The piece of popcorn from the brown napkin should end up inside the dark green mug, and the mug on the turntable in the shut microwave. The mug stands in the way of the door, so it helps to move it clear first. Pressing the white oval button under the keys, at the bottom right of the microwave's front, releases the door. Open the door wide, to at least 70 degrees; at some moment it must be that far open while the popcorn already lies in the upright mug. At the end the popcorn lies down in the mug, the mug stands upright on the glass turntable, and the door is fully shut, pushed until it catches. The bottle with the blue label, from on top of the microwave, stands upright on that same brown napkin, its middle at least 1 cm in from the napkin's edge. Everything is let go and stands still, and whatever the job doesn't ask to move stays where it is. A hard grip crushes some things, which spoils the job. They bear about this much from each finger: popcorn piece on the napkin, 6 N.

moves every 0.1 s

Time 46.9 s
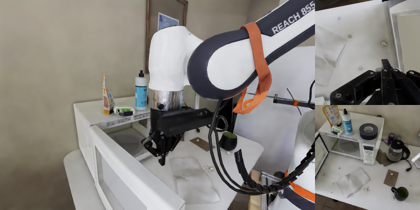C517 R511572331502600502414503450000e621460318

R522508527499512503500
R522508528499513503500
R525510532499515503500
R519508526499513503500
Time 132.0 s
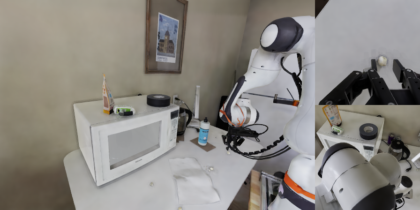C517 R629630437500600500400500509034e621472372

R499520506
R499519507
R499519508
R499518509
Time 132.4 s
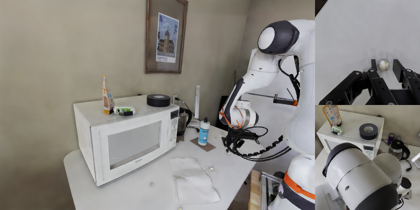C517 R629633436500600500400500509034e621473374

R499515509
R499513509
R498511509
R498510509
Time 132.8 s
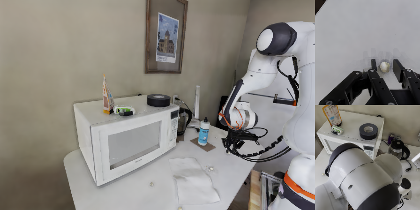C517 R630634436500600500400500509034e621474375

R498509509
R498509509
R499508508
R500507505
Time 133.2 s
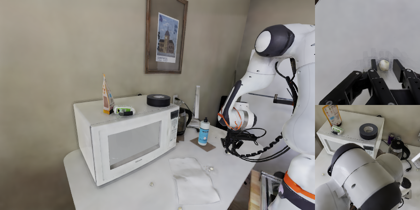C517 R629636438500600500400500508034e621475377

R500504503
hold
hold
R499497499
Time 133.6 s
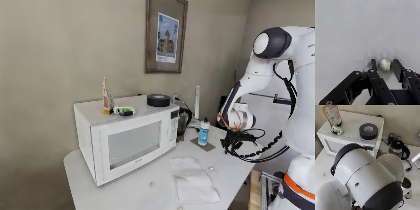C517 R629637439500600500400500508034e621477379

R500497499
R500497499
R500497499
R500497499
R500497499
R500497499
R500497498
R500498498
R500498498
R500499497
R500500497
R500500496
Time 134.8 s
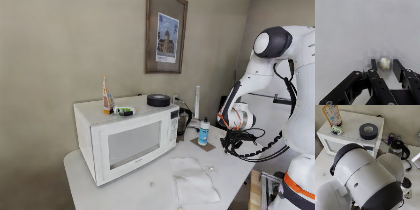C517 R629636439500600501400500508034e621476378

R500500497
hold
hold
hold
hold
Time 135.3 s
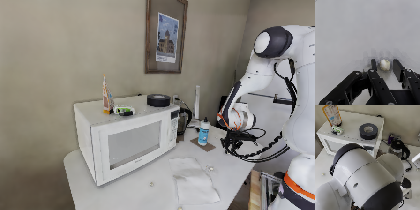C517 R629636439500600501400500508034e621476378

R500500500500499500481
R500500500500499500481
R500500500500500500484
R500500500500500500494
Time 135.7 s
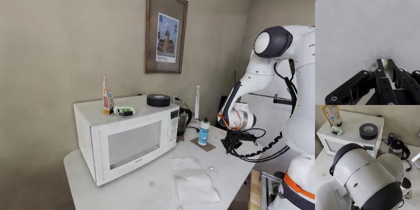C517 R629636439500600501400500508015e621476378

hold
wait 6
R499487499
R498473499
R490458490
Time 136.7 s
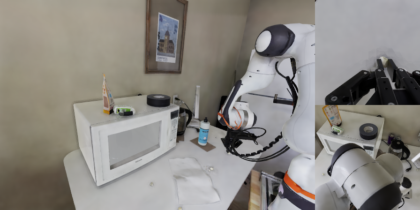C517 R629633439500600501400500507015e621474375

R481447481
R481457481
R485472484
R493487488
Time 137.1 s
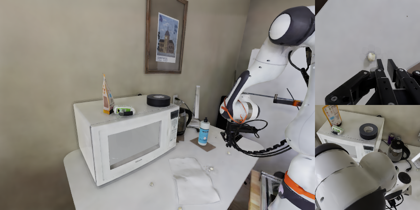C517 R625622436499600502400499506015e622467363

R499497492
R501501495498501499500
R500502498
hold
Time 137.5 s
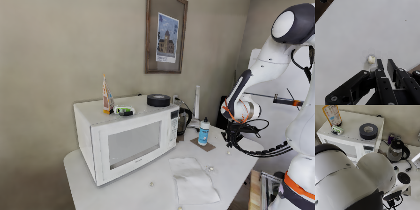C517 R625621434499600501400499507015e622466362

hold
hold
R500500502
R501500502
